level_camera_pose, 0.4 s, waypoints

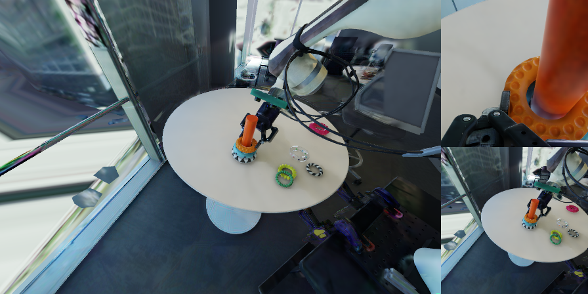R 120 397 409, -52 70 -50, -69 1 73, 77. Camera 469, 2 72 69, 100 -2 0
R530599352448570450431501573077

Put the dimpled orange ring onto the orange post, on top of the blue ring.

R530600352448571452432500573039
